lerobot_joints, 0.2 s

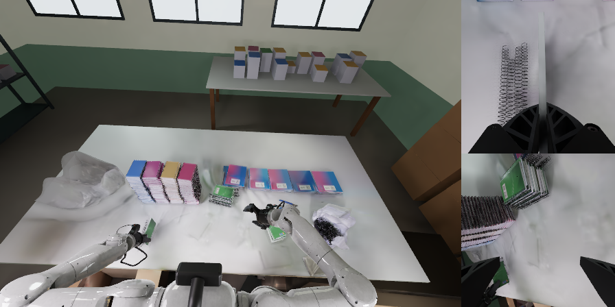R joints 17 -7 -28 -114 171 28 -33, 410 -188 226, 36 61 -71, -36 -61 -71, 88. L joints 69 13 -28 -118 -101 15 11, 338 389 76, 50 -11 -86, -6 -99 9, 6. Camera -57 -70 1206, 69 0 -72, 3 -100 3
{"right_j1.pos": 16.8, "right_j2.pos": -6.6, "right_j3.pos": -28.2, "right_j4.pos": -114.1, "right_j5.pos": 170.5, "right_j6.pos": 28.2, "right_j7.pos": -33.0, "right_grip.pos": 99, "left_j1.pos": 69.5, "left_j2.pos": 13.0, "left_j3.pos": -28.3, "left_j4.pos": -118.2, "left_j5.pos": -100.5, "left_j6.pos": 15.0, "left_j7.pos": 10.6, "left_grip.pos": 7}

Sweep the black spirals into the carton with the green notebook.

{"right_j1.pos": 16.8, "right_j2.pos": -6.6, "right_j3.pos": -28.2, "right_j4.pos": -114.1, "right_j5.pos": 170.5, "right_j6.pos": 28.2, "right_j7.pos": -33.0, "right_grip.pos": 100, "left_j1.pos": 70.4, "left_j2.pos": 11.4, "left_j3.pos": -27.6, "left_j4.pos": -114.6, "left_j5.pos": -98.7, "left_j6.pos": 14.6, "left_j7.pos": 8.9, "left_grip.pos": 3}
